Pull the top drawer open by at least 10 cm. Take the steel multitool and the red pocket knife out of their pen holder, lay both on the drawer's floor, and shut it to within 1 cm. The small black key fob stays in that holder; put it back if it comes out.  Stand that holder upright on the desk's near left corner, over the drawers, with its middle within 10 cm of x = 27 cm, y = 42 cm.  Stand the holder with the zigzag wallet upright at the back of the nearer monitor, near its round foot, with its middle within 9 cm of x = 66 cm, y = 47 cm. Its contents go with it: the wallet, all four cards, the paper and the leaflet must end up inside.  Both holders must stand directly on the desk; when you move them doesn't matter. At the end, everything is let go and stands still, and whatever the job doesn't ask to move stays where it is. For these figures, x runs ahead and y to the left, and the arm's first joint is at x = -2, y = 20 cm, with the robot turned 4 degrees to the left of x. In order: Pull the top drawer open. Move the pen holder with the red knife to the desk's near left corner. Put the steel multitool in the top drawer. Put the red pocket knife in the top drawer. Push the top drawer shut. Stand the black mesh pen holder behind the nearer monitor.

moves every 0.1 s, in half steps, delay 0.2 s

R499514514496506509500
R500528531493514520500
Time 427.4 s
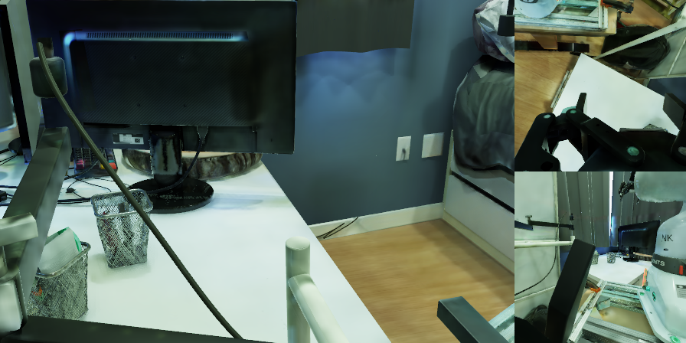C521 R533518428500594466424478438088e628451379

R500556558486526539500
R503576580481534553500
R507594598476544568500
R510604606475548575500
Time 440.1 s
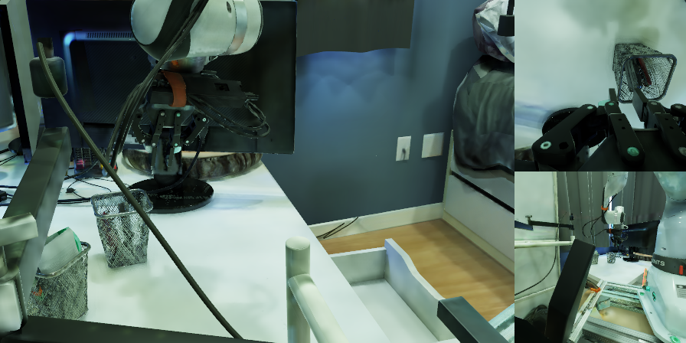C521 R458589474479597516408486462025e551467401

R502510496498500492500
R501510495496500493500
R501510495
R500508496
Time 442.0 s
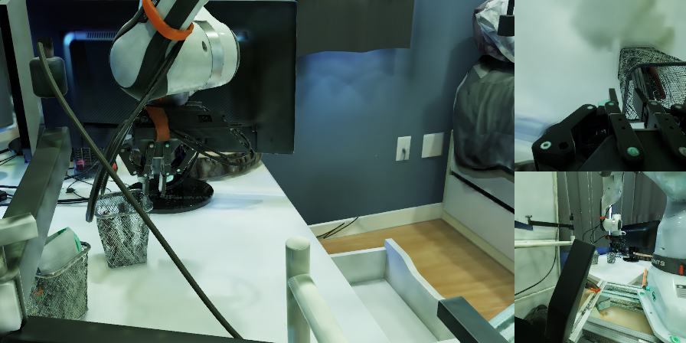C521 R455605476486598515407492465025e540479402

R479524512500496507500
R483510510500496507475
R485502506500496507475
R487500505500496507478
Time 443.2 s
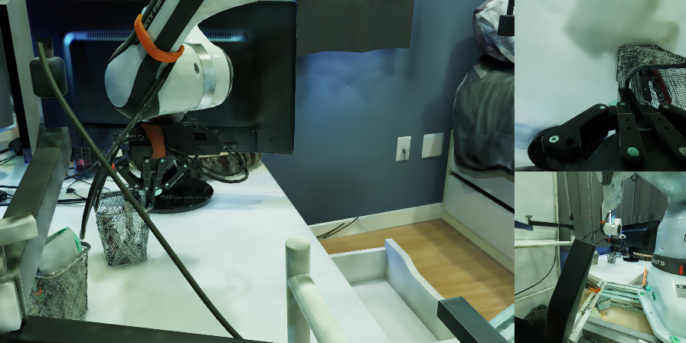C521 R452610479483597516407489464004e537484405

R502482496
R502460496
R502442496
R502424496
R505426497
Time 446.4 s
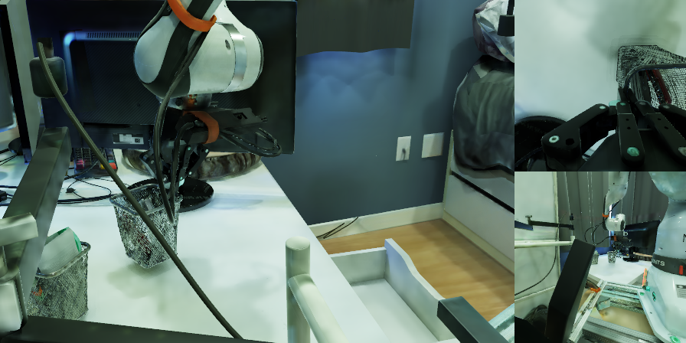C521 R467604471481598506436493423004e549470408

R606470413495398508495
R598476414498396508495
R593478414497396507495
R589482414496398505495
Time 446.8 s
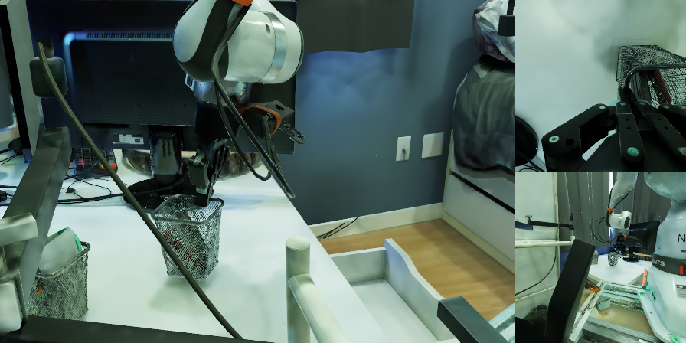C521 R480603461481598494482491402004e559461412

R585482416496398505495
R578480423496408505495
R571480432495420503495
R569480433495446503495
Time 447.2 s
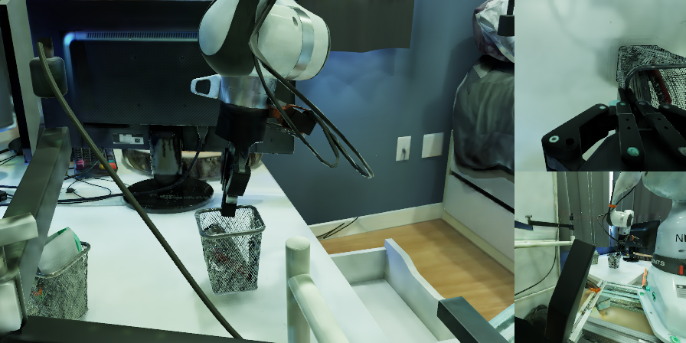C521 R491603451486598485530490405004e566457413

R573482431496466505495
R572488434496482505495
R570494437498488504495
R549506454499492505495
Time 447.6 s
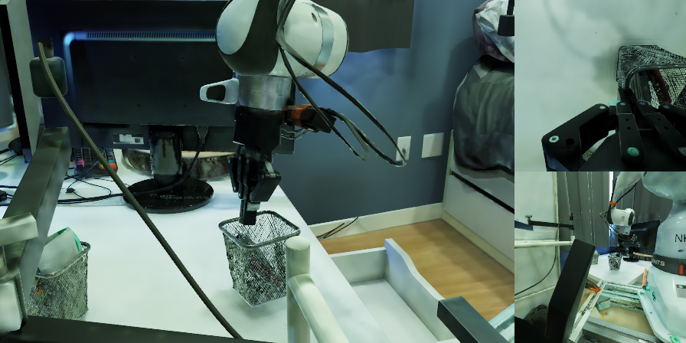C521 R499603443490598481548488413004e570454412

R533518469500494507495
R518526480500496507495
R512534488501496506495
R508528493
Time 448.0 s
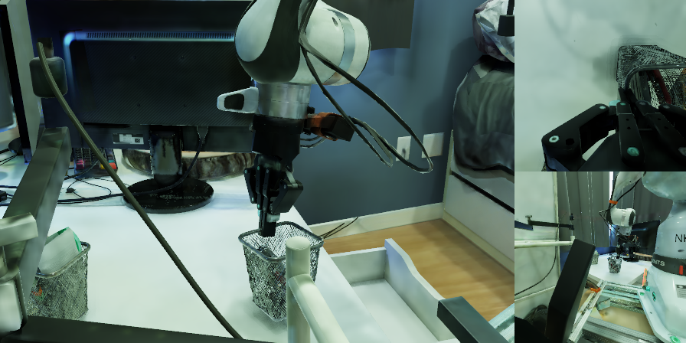C521 R504605438490597480550488414004e572453411

R507522496e491506512
R506512499e498502513
R504504500
R507500503
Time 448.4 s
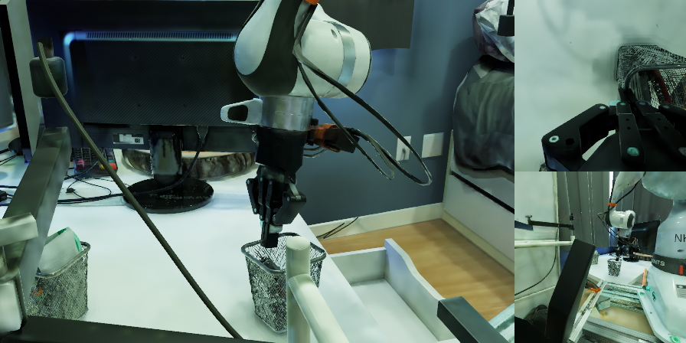C521 R505609437489597480550488414004e570454411

R505498501
R506498499
R505498497
R505498497
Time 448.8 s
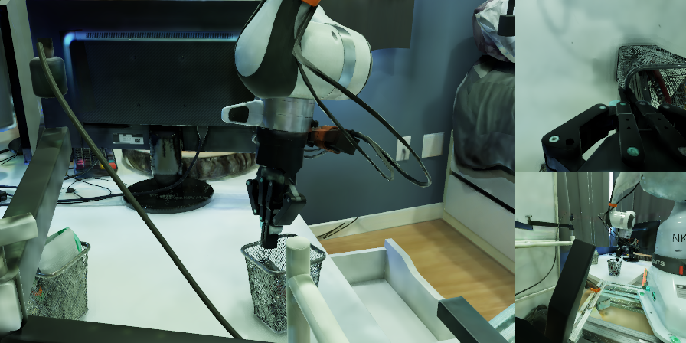C521 R505609438489597480551489415004e570454413

R504498495
R502496496
R501496497
R500494500
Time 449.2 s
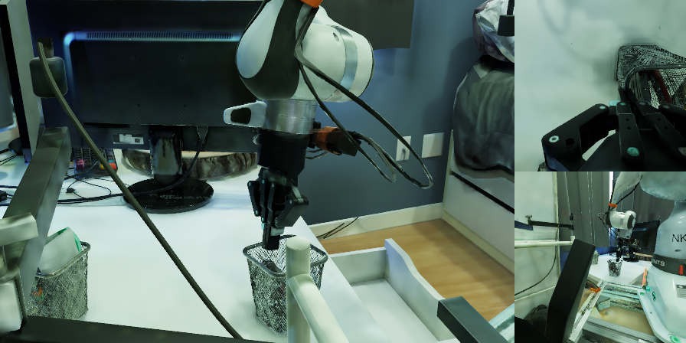C521 R505609437489597481552489415004e570454413

R500494500
R500494500
hold
hold
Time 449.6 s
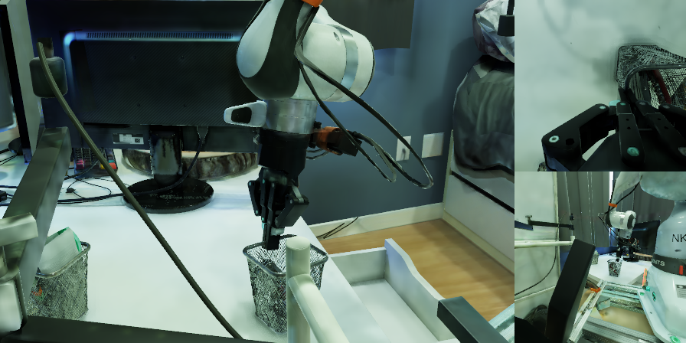C521 R505609437488597481552489415004e571454413

hold
hold
hold
R500502500499502498523
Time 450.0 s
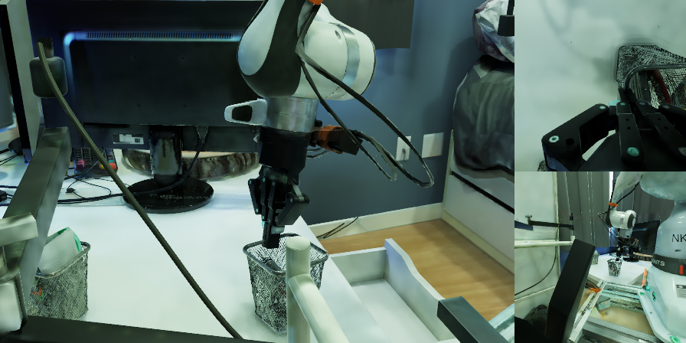C521 R505608437488597481552490415004e571454412

R500502500499502498523
R500502500499502498522
R502504499499502498512
R503506498
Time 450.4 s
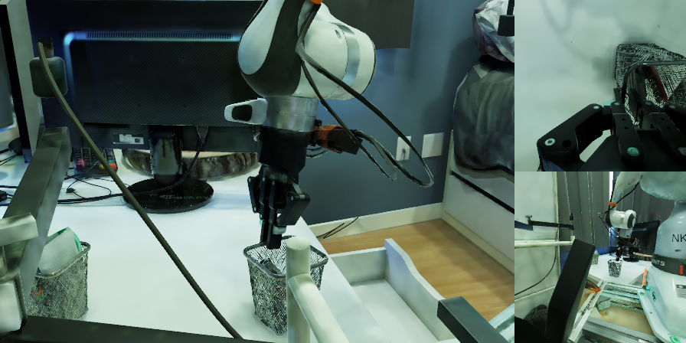C521 R505608437487597481552490415024e571454412

R503506498
R503506498
R503506501
R503506501
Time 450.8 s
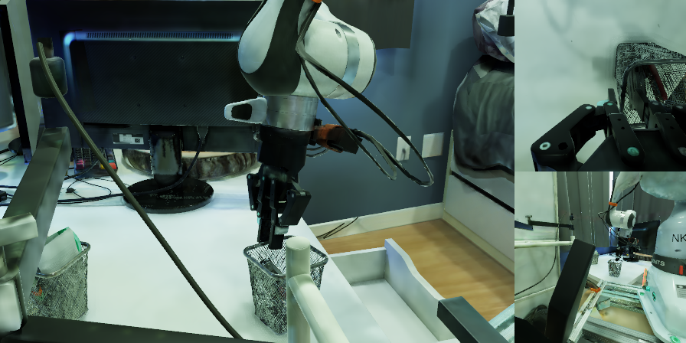C521 R505608437488597480551489415027e572454412

R501506502
R500506500
R498504501
R502478503
R503450505
R505432485511498496500
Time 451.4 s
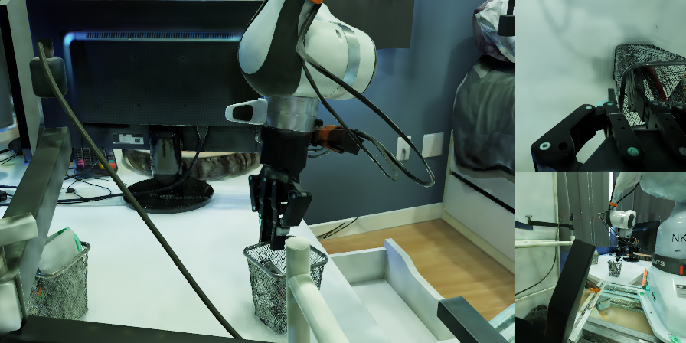C521 R506608437488597480551489415027e573453412

R504420460519500493500
R505434434525500492500
R509452418525500492500
R511470440519500496500
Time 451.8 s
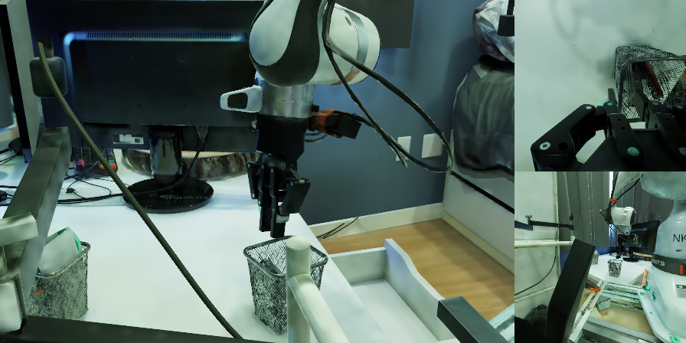C521 R505601435493599487550492414027e578451410

R508482467512500500500
R504488491505500504500
R500490500503500505500
R497490502503500505500
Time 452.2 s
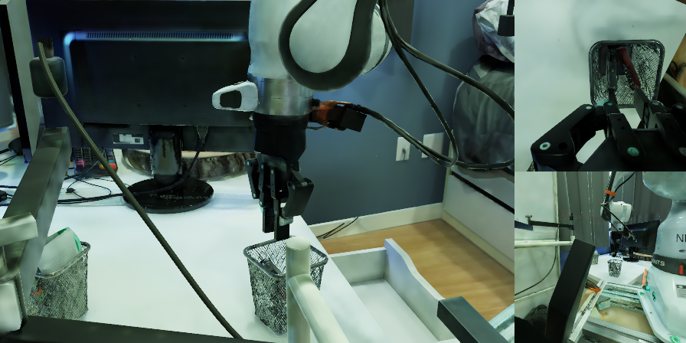C521 R507599428497600494550496413027e583449407

R497490502503500505500
R498490501
R500492500
R502494499
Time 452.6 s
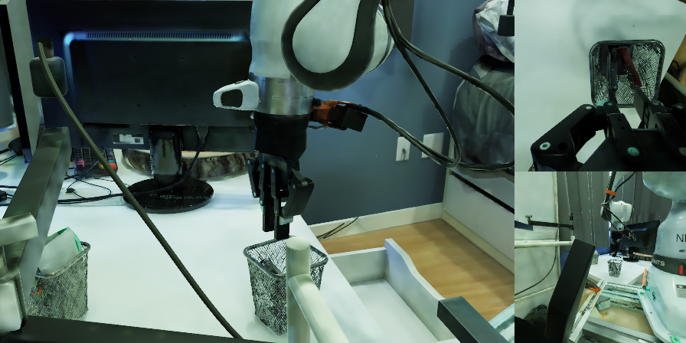C521 R507598428496600495550497413027e584448407

hold
hold
hold
hold
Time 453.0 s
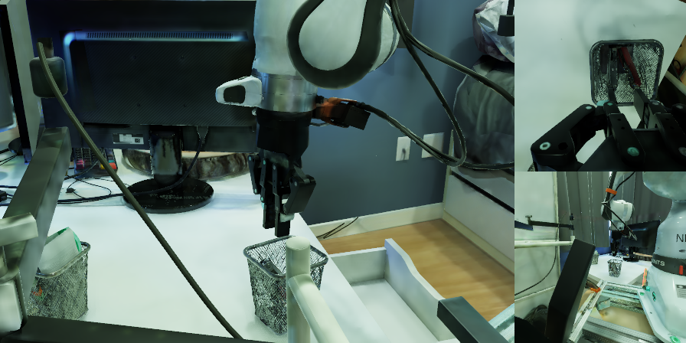C521 R507597428495600495550498413027e585448407

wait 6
R499512503503510501500
R502524503507522503500
R506538506509534504500
R510550506512542504500
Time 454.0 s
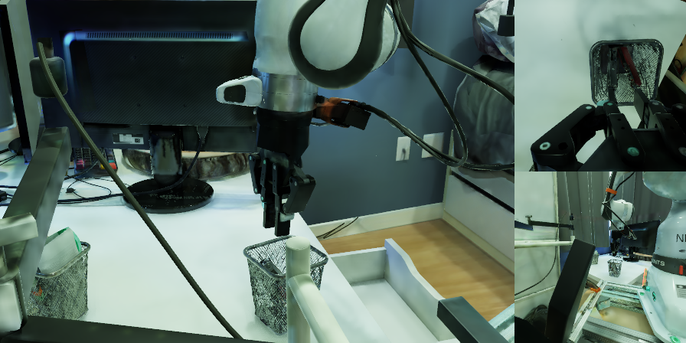C521 R507597428494600496546500411027e584448407

R508554502511536503500
R505552501508528502500
R499550503504518500500
R496548505502510499500
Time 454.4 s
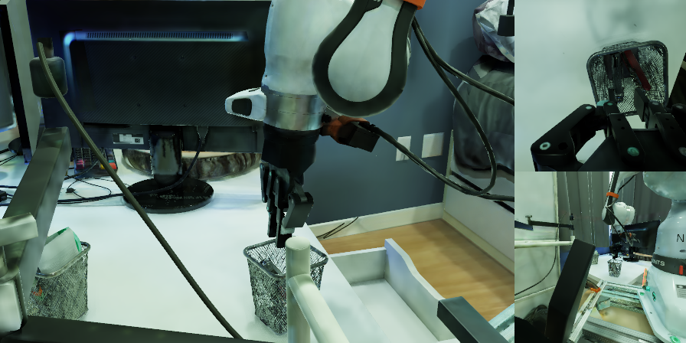C521 R508603429492600503529506405027e580450407

R491546505
R488544503
R482540501
R476536498
